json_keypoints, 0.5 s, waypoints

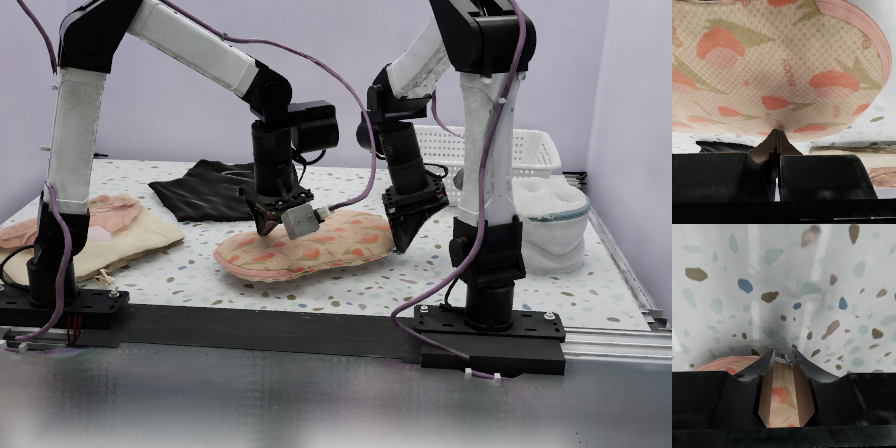R 229 -190 37, 2 -29 -96, -99 -10 1, 22. L 194 36 68, 14 0 -99, -67 74 -10, 0. Camera -948 -181 547, 92 8 -37, 9 -100 1
{"right": {"points": [226.5, -155.2, 152.2, 249.8, -187.8, 37.1, 207.8, -192.1, 37.6]}, "left": {"points": [177.2, 35.9, 186.4, 187.2, 43.0, 66.6, 200.5, 28.2, 68.6]}}

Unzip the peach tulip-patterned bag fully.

{"right": {"points": [226.3, -154.3, 152.1, 247.8, -186.3, 36.8, 209.2, -190.2, 37.2]}, "left": {"points": [175.2, 38.5, 176.1, 179.7, 48.3, 56.2, 193.0, 33.4, 57.1]}}
